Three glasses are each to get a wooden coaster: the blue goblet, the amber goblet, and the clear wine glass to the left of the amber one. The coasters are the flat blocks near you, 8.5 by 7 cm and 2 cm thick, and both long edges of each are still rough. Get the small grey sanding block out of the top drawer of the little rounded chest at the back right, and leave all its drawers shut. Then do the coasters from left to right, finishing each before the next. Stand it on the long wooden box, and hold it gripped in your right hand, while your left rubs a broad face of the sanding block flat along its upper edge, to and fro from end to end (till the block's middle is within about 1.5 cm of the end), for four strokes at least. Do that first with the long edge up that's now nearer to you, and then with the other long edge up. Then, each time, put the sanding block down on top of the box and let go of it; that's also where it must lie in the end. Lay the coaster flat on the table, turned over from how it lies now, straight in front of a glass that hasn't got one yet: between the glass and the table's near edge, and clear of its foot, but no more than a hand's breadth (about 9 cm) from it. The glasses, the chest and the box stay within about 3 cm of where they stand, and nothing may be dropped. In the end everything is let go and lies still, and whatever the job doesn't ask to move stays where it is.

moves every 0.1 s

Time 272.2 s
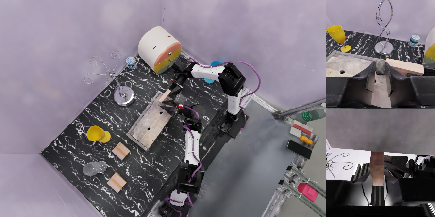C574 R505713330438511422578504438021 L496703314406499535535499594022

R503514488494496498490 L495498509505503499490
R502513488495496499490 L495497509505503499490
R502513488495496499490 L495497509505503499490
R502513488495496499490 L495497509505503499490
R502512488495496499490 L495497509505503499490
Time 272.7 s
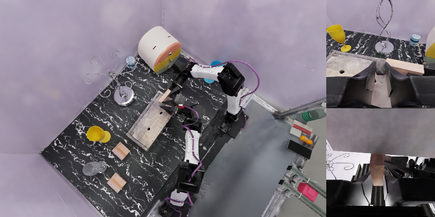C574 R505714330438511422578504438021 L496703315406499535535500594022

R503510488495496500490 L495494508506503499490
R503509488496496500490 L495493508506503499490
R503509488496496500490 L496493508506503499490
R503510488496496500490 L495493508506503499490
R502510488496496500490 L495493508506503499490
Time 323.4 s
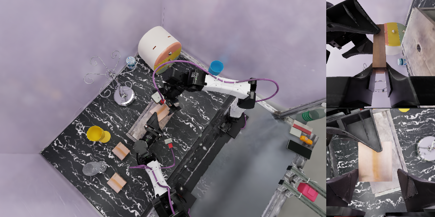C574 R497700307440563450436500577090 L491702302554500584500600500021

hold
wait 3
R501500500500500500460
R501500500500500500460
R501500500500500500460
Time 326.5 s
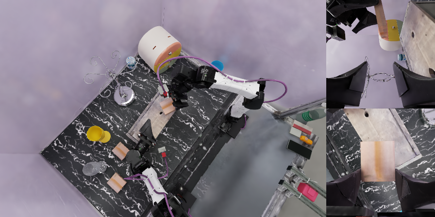C574 R512701315444576467463513592073 L484702291555500584499600501059

R534499519497530484490 L500499497
R534500518497530484490 L500501498
R534500518498531485490 L499502499
R535500517498531485490
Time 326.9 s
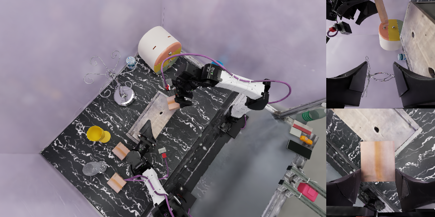C574 R519701318447582478486517598073 L484702290554500584499600501059

R536501517499531486490
R536501517499532486490
R536501517500532487490
R536501517500532487490
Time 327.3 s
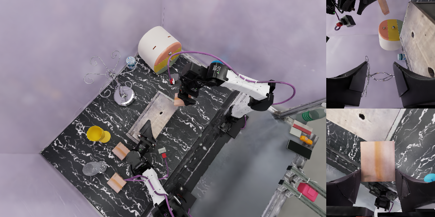C574 R529701322455589493517517597073 L483702290554500584500600501059

R537501517501533488490
R537504517502533488490
R538507517503533489490
R538512517503533490490
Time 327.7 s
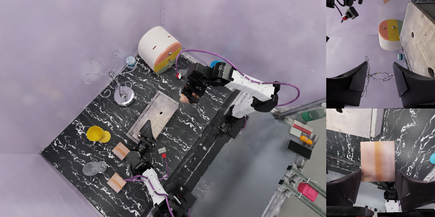C574 R539702326464593505544513589073 L483702290554500584500600501059

R537516518504533491490
R537518518505534491490
R535518518506534492490
R535518519508534493490
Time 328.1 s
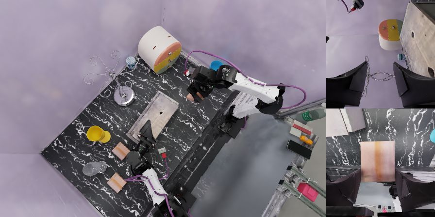C574 R550708328475595516567505574073 L483702290554500584500600501059

R535518519509534494490
R535518520510533495490
R534517521511533496490
R533517522513533496490
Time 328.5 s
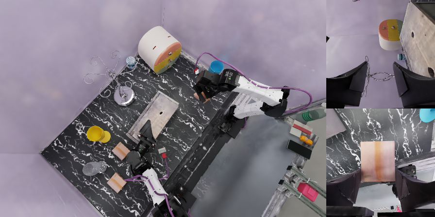C574 R560715331487595527585496553073 L483702290554500584500600501059

R532517522514533497490
R532517523515533498490
R533517523516533498490
R534516524517533499490
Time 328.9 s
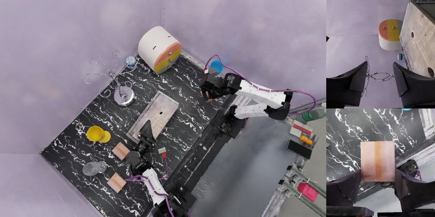C574 R570721334499592538595489528073 L483702290554500584500600500059

R534516523518532499490
R534516524520531499490
R535516524521531499490
R535516524522530500490
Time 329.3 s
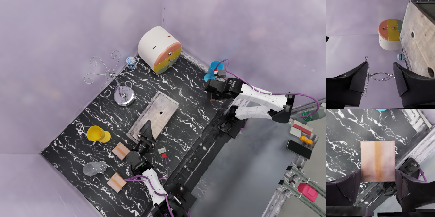C574 R580728337512587549599486501073 L483702290554500584500600500059

R536515524523530500490
R536515524524529501490
R536514524526528501490
R536514524526526501490
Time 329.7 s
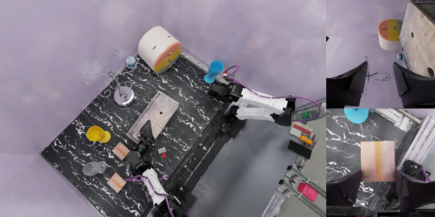C574 R590735340524578558596489475073 L483702290554500584500600500059

R535513524526525501490
R529515528523520500490
R524517530520516500490
R517519534515510499490
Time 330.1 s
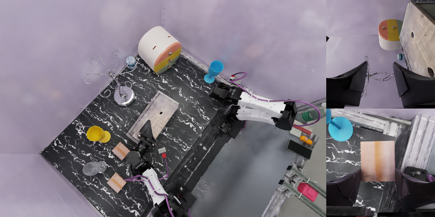C574 R599743344534570563590496456073 L483702290554500584500600500059

R511518534512505498490
R505511530509501497490
R502509527508499496490
R502508523507498496490
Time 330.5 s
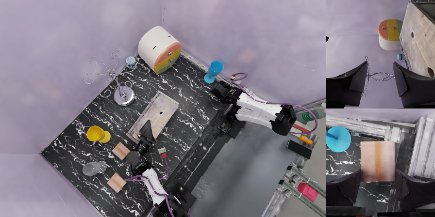C574 R600750351535567565588501453073 L483702290554500584500600500059

R505510520505499495490
R506505516504500495490
R504504514504500495490
R504504512503500496490
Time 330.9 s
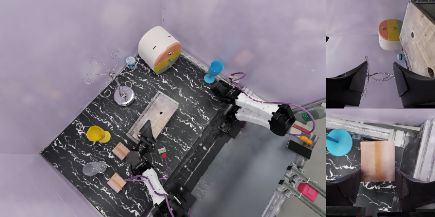C574 R600753354534566567589501454073 L483702290554500584500600500059

R506506510503501496490
R507506509502501496490
R505505508502501496490
R505505507502501496490
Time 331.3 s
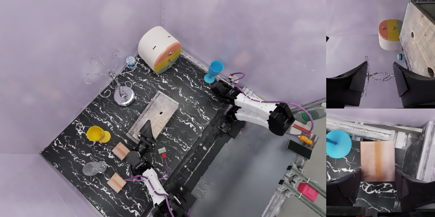C574 R600755355534565568589501454073 L483702290554500584500600500059

R506506507501501496490
R506503506501501497490
R506501505501502497490
R504500503501501497490
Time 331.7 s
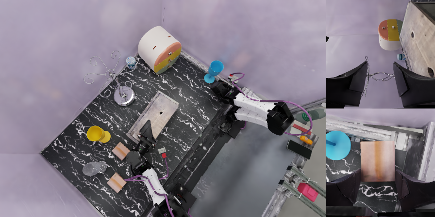C574 R601756356535564568589501454073 L483702290554500584500600500059

R504500502501501497490
R505500502500501497490
R506500502500502497490
R505500501500501497490
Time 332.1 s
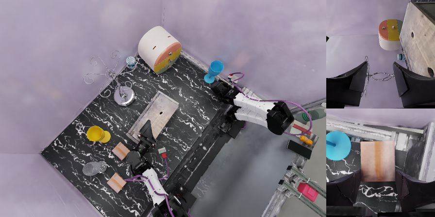C574 R601757357535564568589500454073 L483702290554500584500600500059

R504500501500501497490
R503498501
R503498501
R502497502
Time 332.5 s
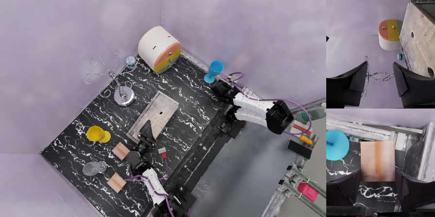C574 R601757357536564568589499454073 L483702290554500584500600500059

R502497502
R502498501
R501498501
hold
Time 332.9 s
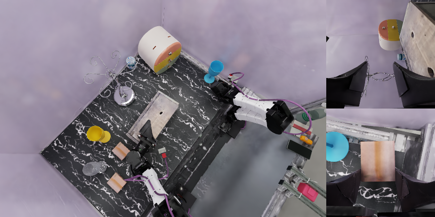C574 R602757357537563568588498453073 L483702290554500584500600500059

hold
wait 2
R499503500
R499506500
R499506500
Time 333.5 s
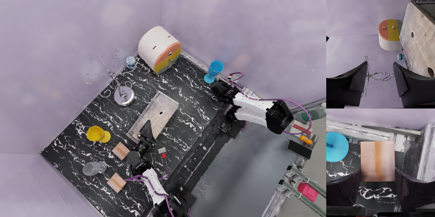C574 R602757357537563568588498453073 L483702290554500584500600500059

R500506500
R500505499
R501504499
R501504499500500500516
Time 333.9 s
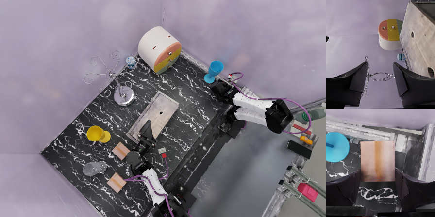C574 R602757357537563568588499453073 L483702290554500584500600500059

R501504498500500500516
R501504498500500500516
R501503498
R500501499
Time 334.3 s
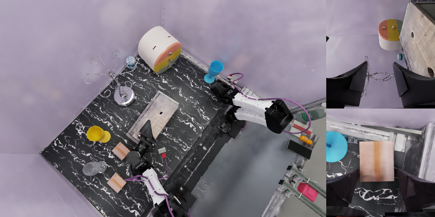C574 R602758357537563568588498453088 L483702290554500584500600500059

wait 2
R499496499
R499491498
R498479496
R495467494
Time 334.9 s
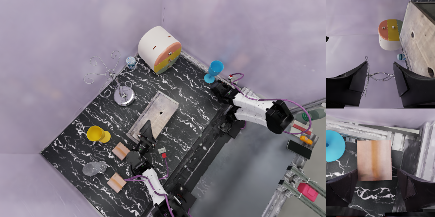C574 R603758356538563567588497453088 L483702290554500584500600500059

R492450493
R493442489
R498439484
R502439480497502497500
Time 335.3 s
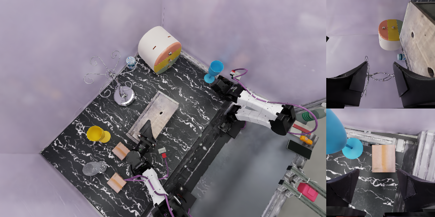C574 R597739356534562571589503455088 L483702290554500584500600500059

R507452481496502496500
R509464483496502496500
R512482486496502495500
R509491489497502496500
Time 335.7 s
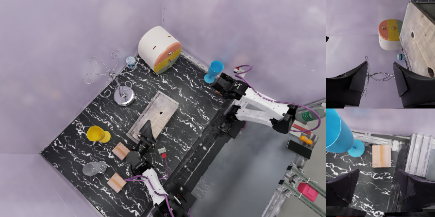C574 R598729353536563569588501453088 L483702290554500584500600500059

R506494493498501497500
R503494496
R501493498
R500492499
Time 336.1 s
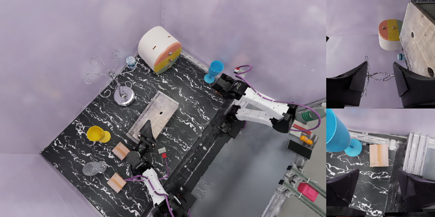C574 R599729352537563568588499453088 L483702290554500584500600500059

R500494499
R500497499
hold
hold
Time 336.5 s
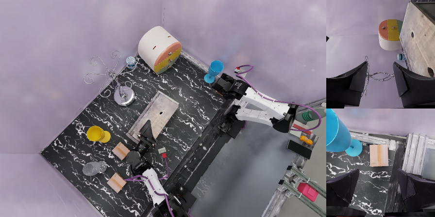C574 R599728351537563568588499453088 L483702290554500584500600500059

hold
hold
hold
hold
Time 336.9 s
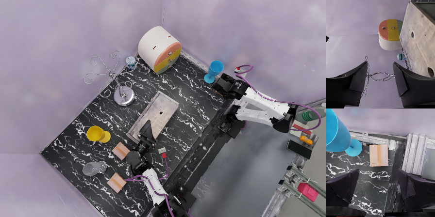C574 R599728351538563568588499453088 L483702290554500584500600500059

hold
hold
hold
hold
